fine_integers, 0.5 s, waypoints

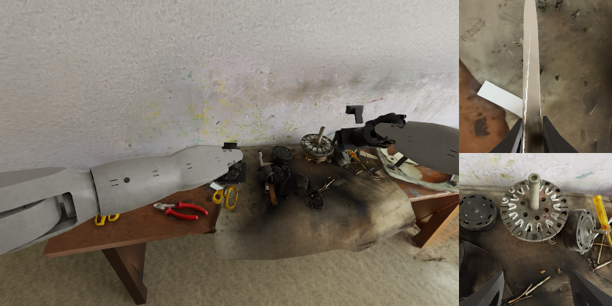R 750 -327 196, 66 8 -74, 11 -99 0, 59. L 687 59 83, 46 -1 -89, -3 -100 0, 18. Base. Camera 154 61 693, 74 0 -67, 0 -100 0
74988,-32695,19569,-28910,-1591,-11057,5879,68721,5869,8278,30493,-473,7388,1810,0,0,0

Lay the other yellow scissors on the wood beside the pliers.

74986,-32692,19568,-28908,-1563,-11042,5962,66986,25509,8916,30570,707,7599,0,0,0,2
